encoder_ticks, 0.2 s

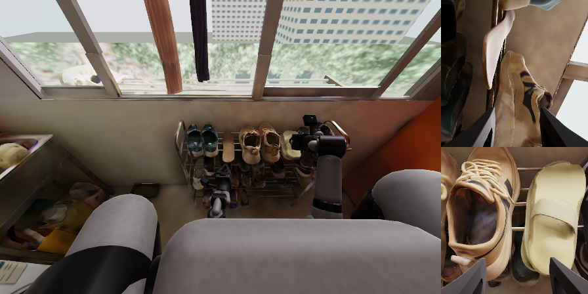R joints 13 7 14 -141 -17 75 -32, 538 -289 176, 77 0 -64, 0 -100 0, 49. L joints 35 11 -24 -109 88 -11 -14, 477 29 42, 99 -14 -5, 7 14 99, 34. Torso joints 663. Base. Camera 66 59 621, 69 0 -72, 0 -100 1
2195,2125,2204,445,1852,2905,1688,49,2448,2172,1780,805,3050,1927,1890,34,663,0,0,2048

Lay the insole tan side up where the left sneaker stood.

2195,2125,2204,445,1852,2905,1688,50,2450,2173,1779,805,3049,1926,1891,34,663,0,0,2048
